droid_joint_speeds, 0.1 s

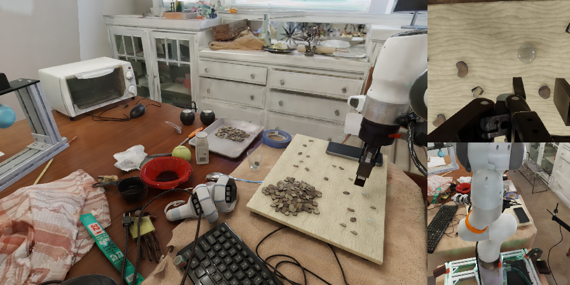R joints -3 -11 -16 -166 -7 154 -9, 330 -97 92, -1 1 -100, 6 100 1, 31. Camera 382 535 501, 46 -73 -51, -85 -53 0

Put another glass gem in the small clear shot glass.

[-0.02, 0.08, 0.00, -0.07, 0.01, 0.16, -0.02, 0.65]
